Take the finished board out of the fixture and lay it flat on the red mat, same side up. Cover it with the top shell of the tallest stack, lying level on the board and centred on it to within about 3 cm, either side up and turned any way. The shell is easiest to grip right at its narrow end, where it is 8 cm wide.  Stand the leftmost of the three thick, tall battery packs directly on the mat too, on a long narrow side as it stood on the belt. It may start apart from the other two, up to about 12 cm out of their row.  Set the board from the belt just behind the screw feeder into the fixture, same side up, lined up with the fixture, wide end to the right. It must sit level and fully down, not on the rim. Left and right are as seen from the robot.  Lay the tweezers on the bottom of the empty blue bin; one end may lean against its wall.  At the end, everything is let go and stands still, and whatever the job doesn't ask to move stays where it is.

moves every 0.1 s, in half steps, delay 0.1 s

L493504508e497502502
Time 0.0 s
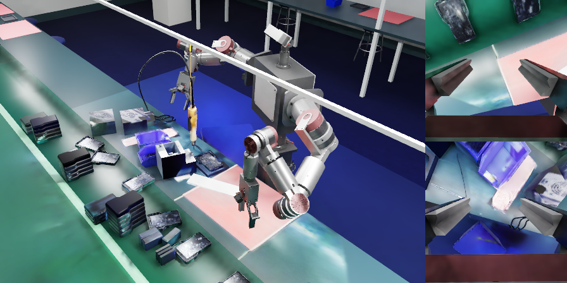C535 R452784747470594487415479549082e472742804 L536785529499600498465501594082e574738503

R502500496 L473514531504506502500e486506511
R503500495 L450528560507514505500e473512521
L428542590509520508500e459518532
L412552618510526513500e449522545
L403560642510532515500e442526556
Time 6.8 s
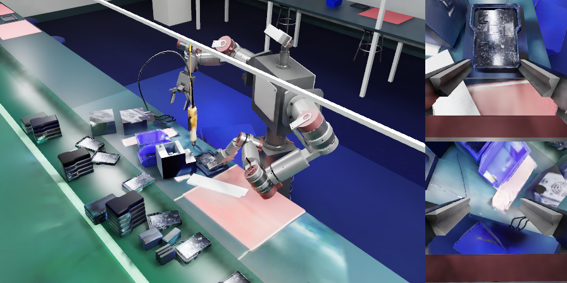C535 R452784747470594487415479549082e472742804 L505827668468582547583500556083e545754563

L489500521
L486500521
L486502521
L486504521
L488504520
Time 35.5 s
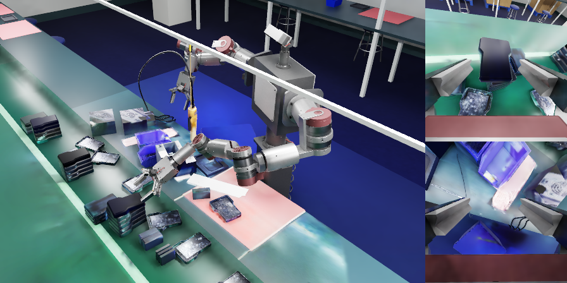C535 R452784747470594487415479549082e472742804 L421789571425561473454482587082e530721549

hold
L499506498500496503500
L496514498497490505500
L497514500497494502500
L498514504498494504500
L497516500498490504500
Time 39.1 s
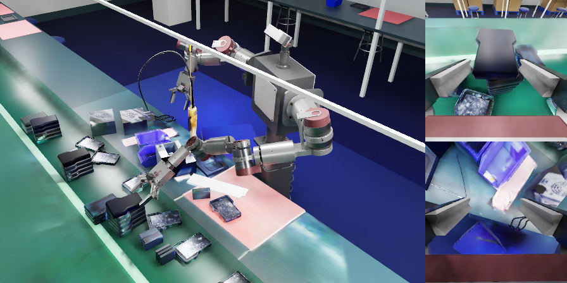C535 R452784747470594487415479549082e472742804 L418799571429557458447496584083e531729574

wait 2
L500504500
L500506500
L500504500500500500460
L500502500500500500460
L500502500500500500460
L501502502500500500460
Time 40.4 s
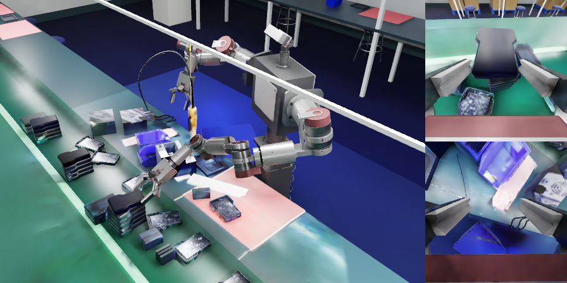C535 R452784747470594487415479549082e472742804 L421795573427558463453496588082e531725563

L565440467500534503490
L568444470501536502490
L569446468500536500490
L571446470501534502490
L559452474501530502490
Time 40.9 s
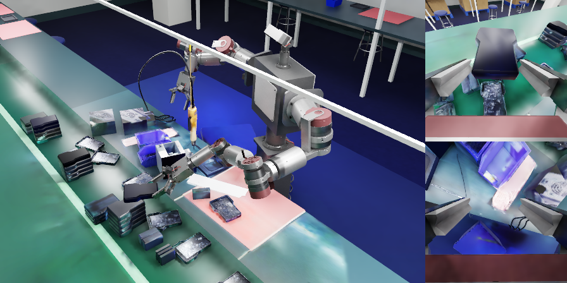C535 R452784747470594487415479549082e472742804 L439782570419558490485497599082e540716525

L550460476500524500490
L528478483501512502490
L507492489
hold
hold
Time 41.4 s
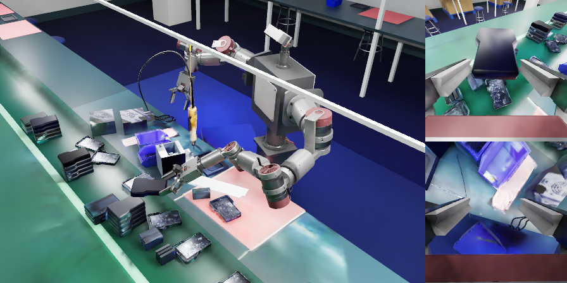C535 R452784747470594487415479549082e472742804 L447776567418557502500496600082e552713510

hold
L500504503e498502501
L504514512502506499490e503512498
L510528523503512498490e515524490
L516542530505518496490e524536486
L524556534506522495490e535546483
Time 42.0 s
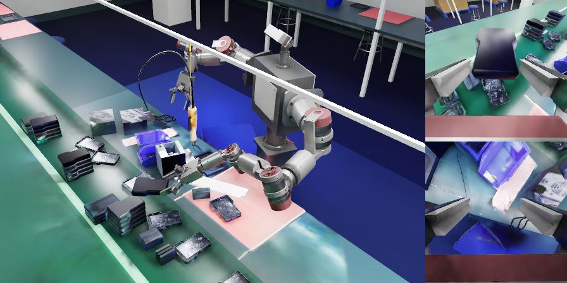C535 R452784747470594487415479549082e472742804 L448779571419558508506494600082e554717509

L536564536508526497490e545552480
L546568535506528498490e555554477
L556570530504530499490e565554477
L570574524504532499490e574550475
L585574517503534500490e583542476
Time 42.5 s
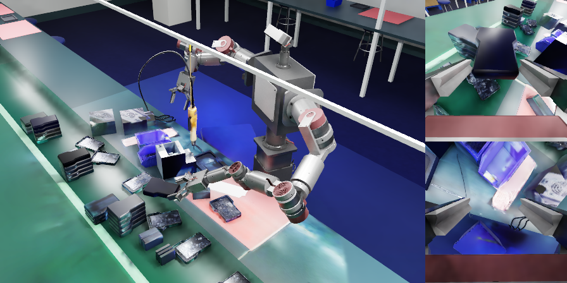C535 R452784747470594487415479549082e472742804 L459793581425557532533490594082e567729504

L597572513501534502490e587534478
L609572506498534501490e586526480
L618570501496536501490e585516482
L626564498496534501490e582506484
L630556497497532500490e577498485
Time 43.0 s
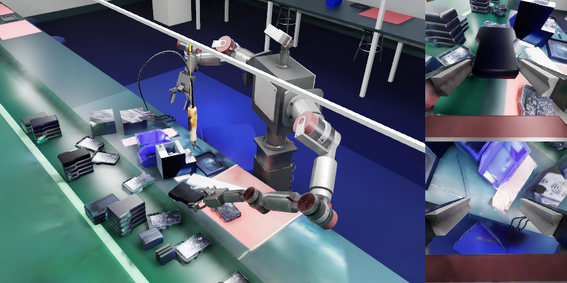C535 R452784747470594487415479549082e472742804 L485809585437555555563494578082e587736499

L632550496498532497490e570490488
L627544494494532499490e561488490
L618538494496528501490e552486492
L599526496500520497490e541484493
L573518496499514496490e528488496
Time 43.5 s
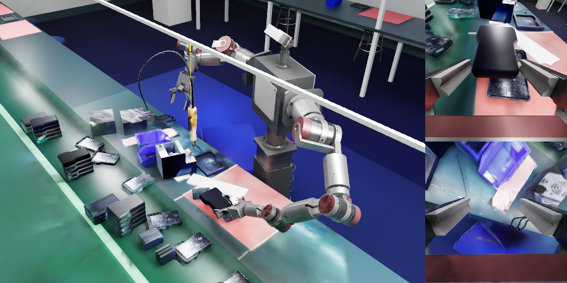C535 R452784747470594487415479549082e472742804 L515819584454556569581496558082e602734496

L543510497499510498490e516492498
L519506498e506496498
L504502499
hold
hold
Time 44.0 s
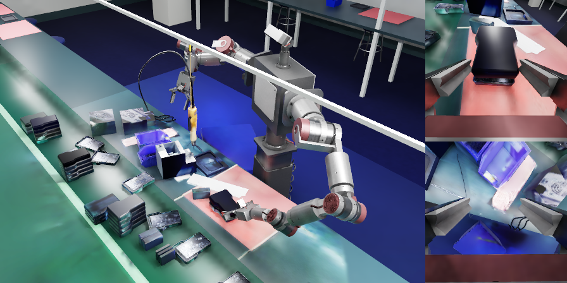C535 R452784747470594487415479549082e472742804 L523821584458557571585496553082e606732496

hold
L500502500
L499504498
hold
L502504499
L502504499
L503504500
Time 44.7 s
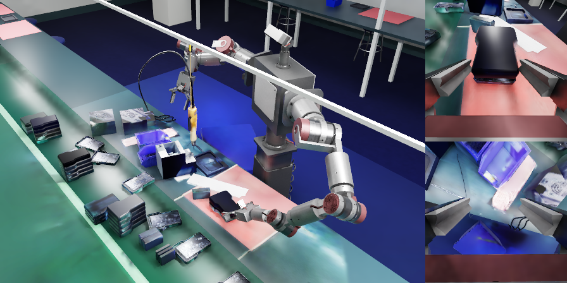C535 R452784747470594487415479549082e472742804 L523821583458557571585496553082e606732496

L500504500
L500504500
L500504500
L500504500
L502504499
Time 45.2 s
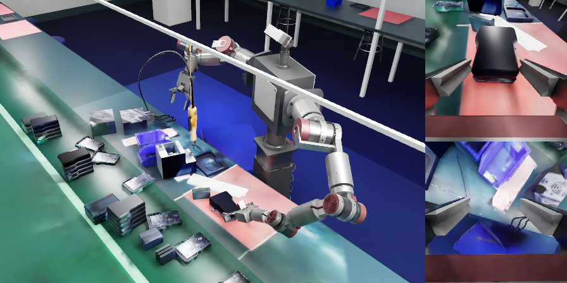C535 R452784747470594487415479549082e472742804 L523822583459557571585496553082e606733496

L502504499
L500504500
L500504500
L500504500
L500500500
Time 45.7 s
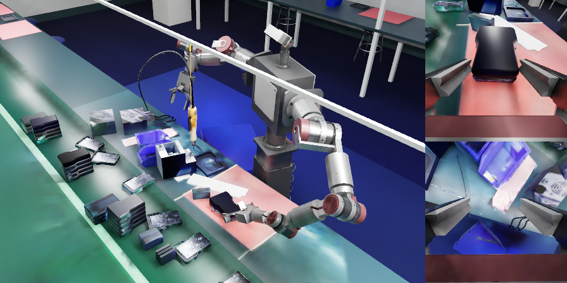C535 R452784747470594487415479549082e472742804 L523823583459557571585496553082e606733496

L500500500
hold
hold
L500500500500500500514
hold
hold
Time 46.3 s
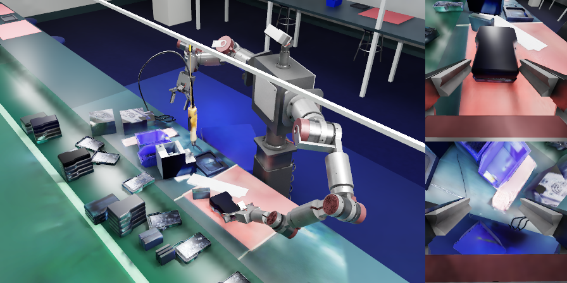C535 R452784747470594487415479549082e472742804 L523823583459557571585496553082e606733496

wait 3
L500502500
L502506499
L502506499
L502508499
L502504496
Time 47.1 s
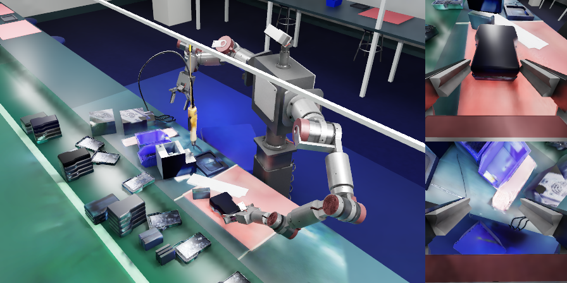C535 R452784747470594487415479549082e472742804 L523824582459557571585496553083e606734496

L503502495
L507498487
L511494481
L511472481
L510452484
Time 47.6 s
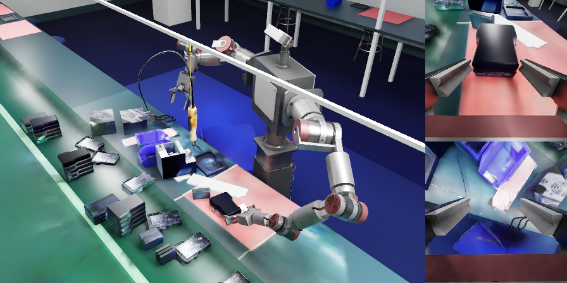C535 R452784747470594487415479549082e472742804 L525823580459557571585496553083e608732496

L506428488
L504412492
L501446494
L501486494
hold
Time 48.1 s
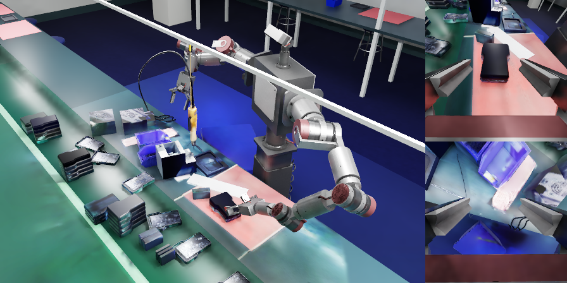C535 R452784747470594487415479549082e472743804 L526808578459557571585496553083e610719492

hold
R503506495502496499500e502504499
R512524480503486495500e499512488
R525546460507472489500e499526476
R537566443509460485500e498536461
R548580432512448483500e499542450
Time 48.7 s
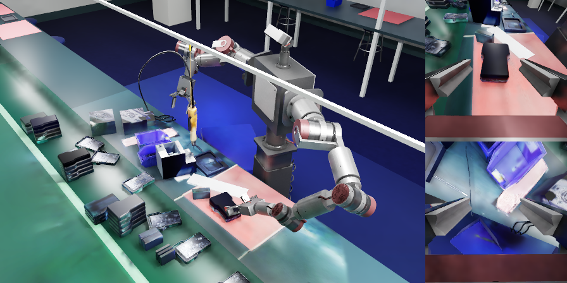C535 R456791742476596487408482535082e472746800 L526808578459557571585495553083e610719492

R560590427513442485500e499544440
R567594427514438486500e501544436
R572594433516434488500e502542435
R570590443514434489500e505536438
R564582455512440493500e507532444
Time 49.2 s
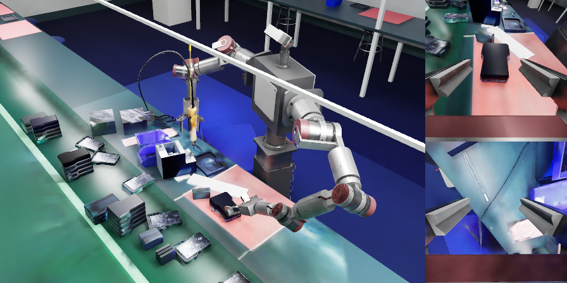C535 R471815725495600493403494477082e472756786 L526808578459557571585495553083e610719492

R554568465512450496500e507524451
R541550475509460498500e505518461
R526530485504476499500e504510476
R511512494502492499500e501504492
hold
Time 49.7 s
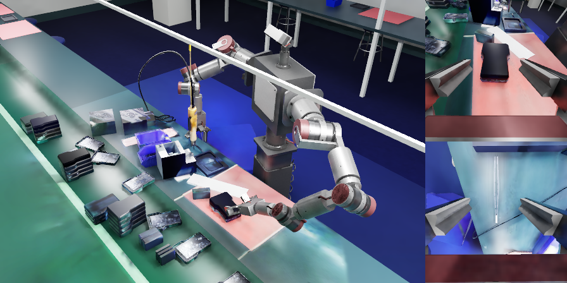C535 R482828719499600500417500445082e473761777 L526808578459557571585495553083e610719492

hold
hold
hold
R500502500500500500460
R499504498500500500460
R499502498500500500460
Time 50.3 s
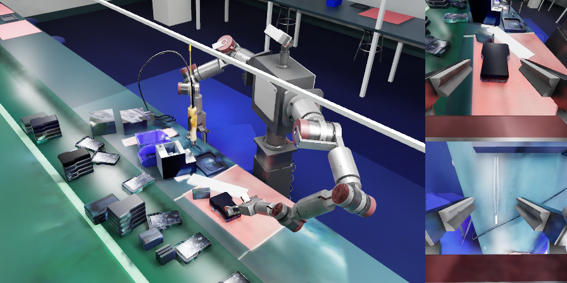C535 R482828719499600500417500444063e473761777 L526808578459557571585495553083e610719492

R499502498500502500472
R497504500500502500486
R500504500500502500495
R500504500
R497504500
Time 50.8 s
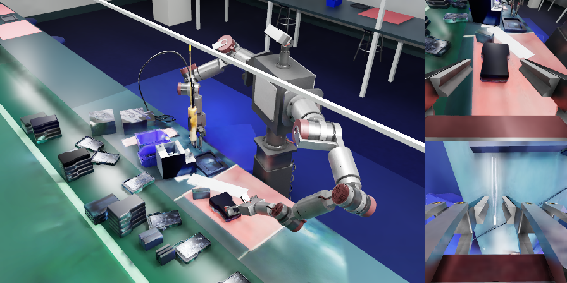C535 R481829718499600500416499445026e473761776 L526808578459557571585495553083e610719492

hold
R500502500
R500504500
hold
R500504500
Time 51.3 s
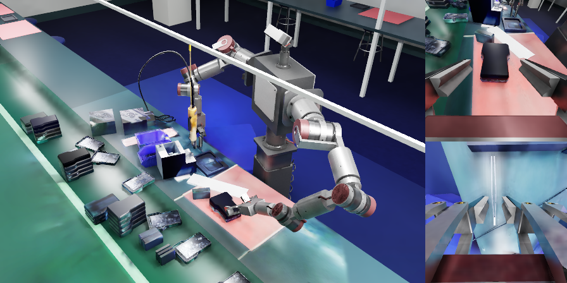C535 R481830718499600500416499445026e473762777 L526808578459557571585495553083e610719492

hold
R500504500
hold
R500502500
R500502500
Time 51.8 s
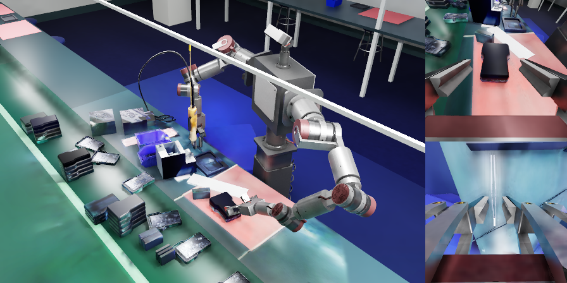C535 R481830718499600500416499445026e473762777 L526808578459557571585495553083e610719492

R500504500
R500504500
hold
R501504502
R500500500
R500500500
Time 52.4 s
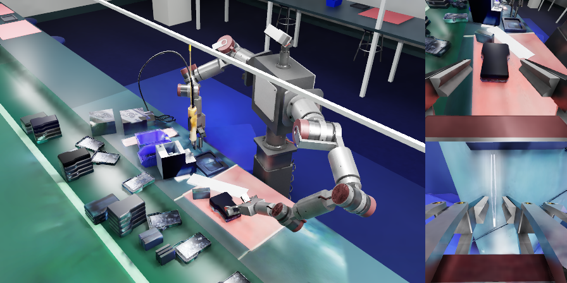C535 R481831718499600500417499445026e474762777 L526808578459557571585495553083e610719492

R500500500
R500498500
R500498500
R500496500
R501494502
R500496500500500500475
R500498500500500500475
R500500500500500500487
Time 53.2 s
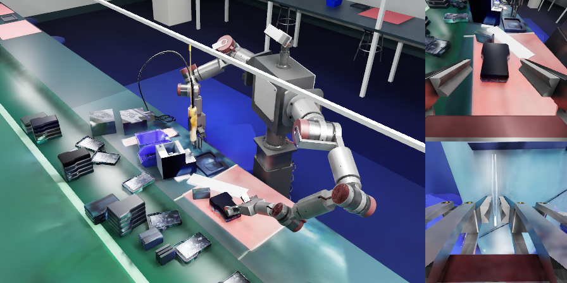C535 R481830718500600501416500445010e474762777 L526808578459557571585495553083e610719492

hold
hold
hold
R492478503498508501496
R487456503495518504496
R459446509492528506496
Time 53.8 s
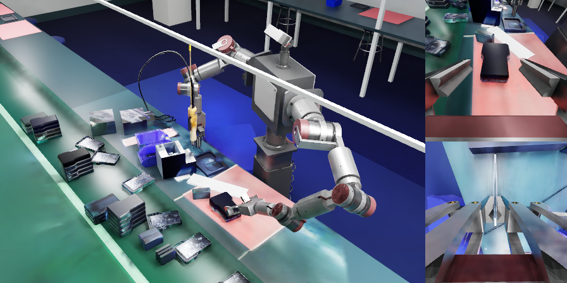C535 R481827718499600499414499449005e473761777 L526808578459557571585495553083e610719492

R436446515493534508496
R425446521493538508496
R425444521492538509496
R425444521492538509496
R425446521491538507496
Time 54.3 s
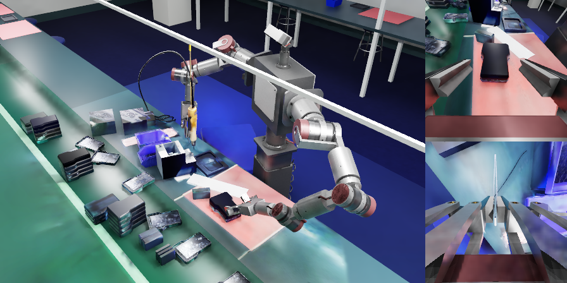C535 R465813722491599494403490479005e469755782 L526808578459557571585495553083e610719492

R425446521491538507496e481466525
R425446521492538509496e480464520
R424444519492538509496
R424444519492538509496
R453466511497522505496
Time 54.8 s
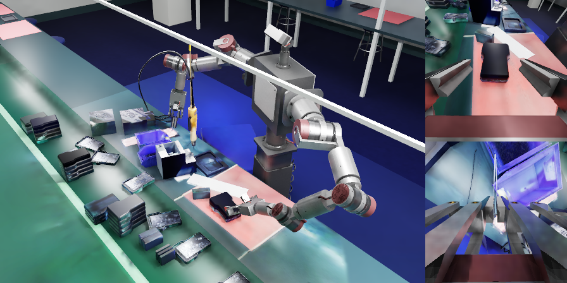C535 R446799727482598491403483515005e466748787 L526808578459557571585495553083e610719492

R485488504
hold
hold
hold
R496500495499502498496e501500502
R487504487495508497496e501502494
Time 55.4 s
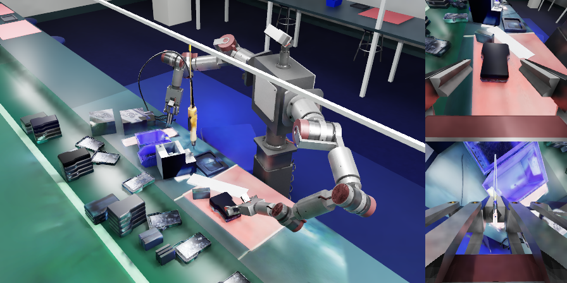C535 R442796728479597491404482522005e464746787 L526808578459557571585495553083e610719492

R476508476492518493496e499506486
R466512466491526492496e497506474
R456520461491532489496e496508465
R451530460492538486496e496510460
R449540464492540486496e497510457
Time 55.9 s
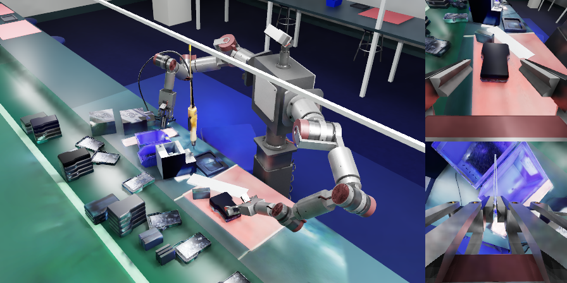C535 R433800721485598489410491543005e464748781 L526808578459557571585495553083e610719492

R449548471496542485496e498510456
R454558480500542484496e497508451
R459564487503540485496e500506452
R469566496506538488496e500506454
R478566504509534488496e502506458
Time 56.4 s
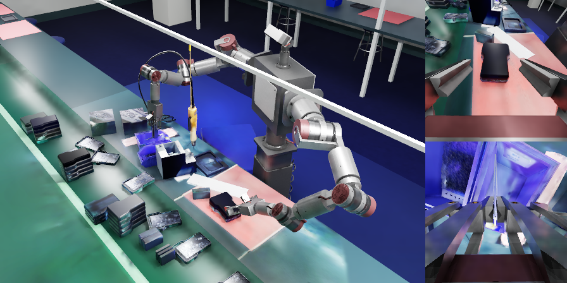C535 R421814717493599492433501574005e463750770 L526808578459557571585495553083e610719492

R486562508510528490496e503504462
R492552509509524493496e502502468
R497538510508516494496e501502476
R499522506505508496496e502502486
R500508500e501502494
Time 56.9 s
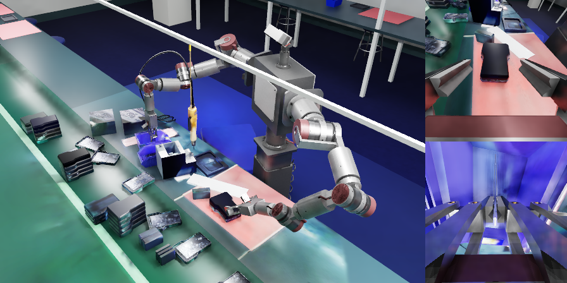C535 R418827719500600501451499587005e463751762 L526808578459557571585495553083e610719492

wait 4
R500502500
R500506500
R500508500
R500506500
R501502502500500500514
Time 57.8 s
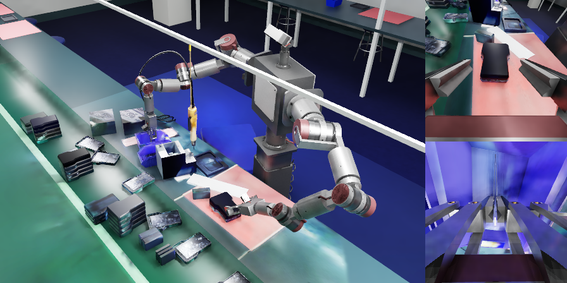C535 R418828719500600501451499587005e464751761 L526808578459557571585495553083e610719492

R501502502500500500514
R500502500500500500512
hold
hold
hold
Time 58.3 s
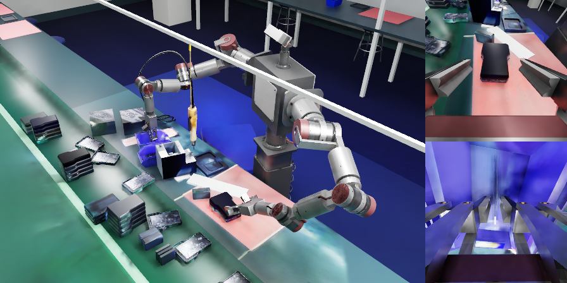C535 R418829719500600501451499587018e464751761 L526808578459557571585495553083e610719492

hold
R500472500497500502500
R500446500494500502500
R498422501492500503482e497494512
R497406500489500506482e496490511
R498410481483496511492
R498420468477492513500
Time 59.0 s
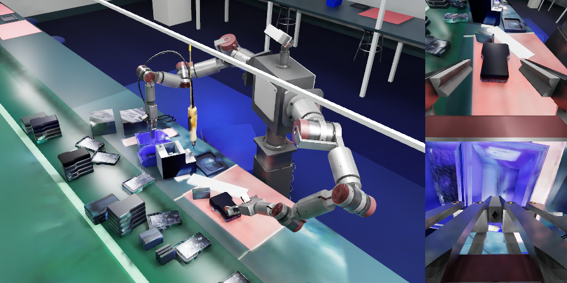C535 R418812717496600493450504587000e463749764 L526808578459557571585495553083e610719492

R499436457474488515500
R499448453474486515500
R499454450474486515500
R499454447473486514500
R500456449473486514500e517520509
